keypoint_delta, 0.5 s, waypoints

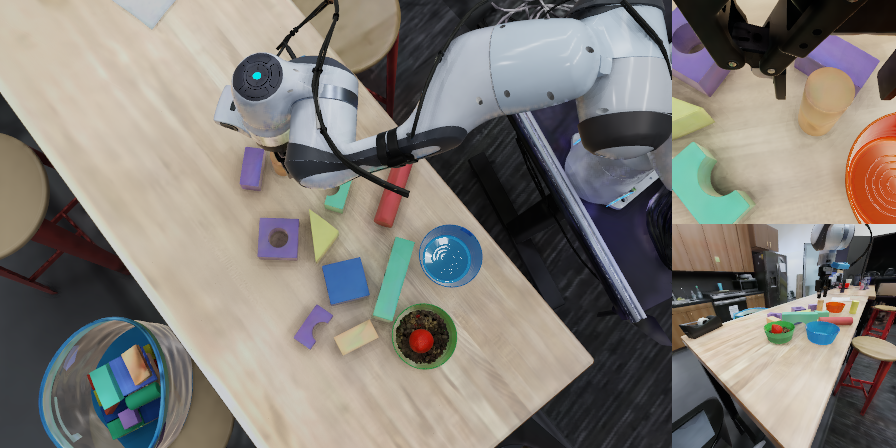R -99 1146 360, 2 100 1, -47 0 88, 67. Camera 1243, 0 98 19, 100 0 0

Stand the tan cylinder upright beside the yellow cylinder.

R498526499498500495493499503
